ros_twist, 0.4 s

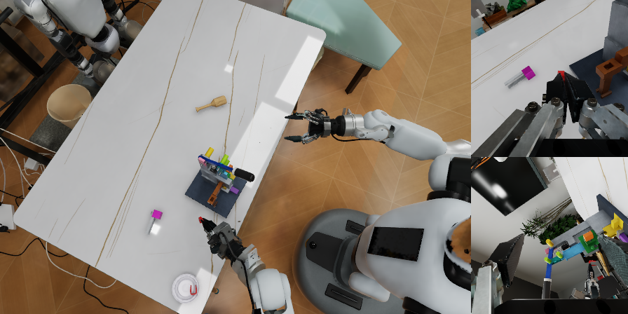R 464 -245 158, 90 43 -5, -26 45 -85, 85. L 584 156 151, 84 -28 -46, -45 -85 -29, 8. Camera 450 205 1100, 13 -28 -95, -91 -41 0

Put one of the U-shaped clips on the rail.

right_twist: {linear: {x: 0.000, y: 0.000, z: 0.000}, angular: {x: 0.00, y: 0.00, z: 0.00}}
right_gripper: {position: 0.085}
left_twist: {linear: {x: 0.006, y: -0.232, z: 0.074}, angular: {x: -0.77, y: -0.73, z: 0.60}}
left_gripper: {position: 0.000}
